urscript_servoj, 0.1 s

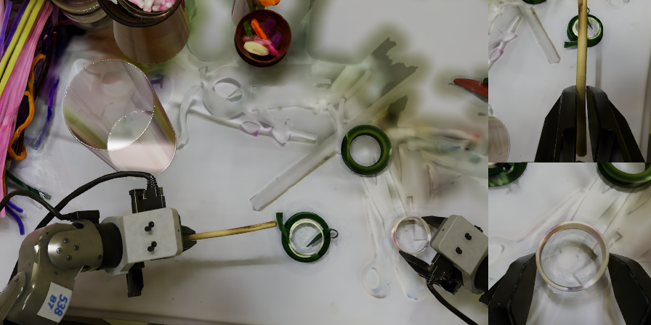R joints 3 -44 -6 14 11 -4 63, 203 -237 31, 40 60 -69, 83 -56 -1, 51. L joints -14 53 -8 -43 -16 52 -58, 193 66 124, 12 -74 -66, -99 -17 2, 7. Camera 166 15 864, 16 -2 -99, 2 -100 2
servoj([0.0582, -0.7646, -0.0987, 0.2385, 0.1886, -0.0690, 1.0967]) # right
rq_move(95) # right
servoj([-0.2484, 0.9240, -0.1365, -0.7514, -0.2860, 0.9024, -1.0196]) # left
rq_move(232) # left

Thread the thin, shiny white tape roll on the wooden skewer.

servoj([0.0594, -0.7721, -0.1061, 0.2411, 0.1963, -0.0674, 1.1023]) # right
rq_move(222) # right
rq_move(255) # left
